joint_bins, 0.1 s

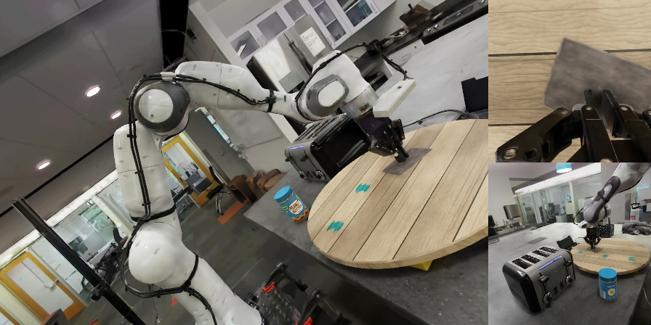R joints -8 28 -5 -108 0 138 -106, 629 -146 71, 3 -5 -100, -100 -5 -2, 15. Camera 112 -680 432, 27 95 -15, 72 -30 -62

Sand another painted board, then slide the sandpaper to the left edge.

128 126 128 124 127 130 128 42
